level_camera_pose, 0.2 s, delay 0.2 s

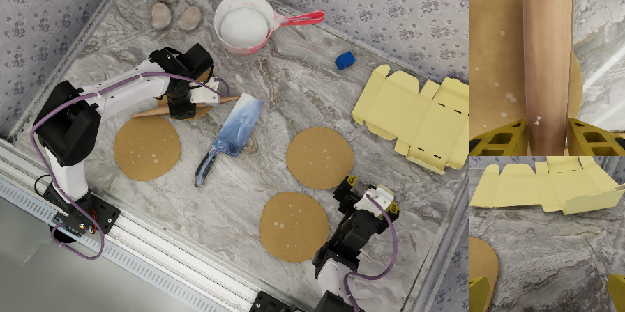R 339 993 123, 55 44 71, 80 -5 -59, 93. L -135 1029 359, 2 100 2, 17 2 -98, 28. Camera 1062, 0 98 21, 100 0 0
R585748281555544571580495441093 L466757340502600502517502402028

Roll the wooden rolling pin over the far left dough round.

L466759341499600500517500401020
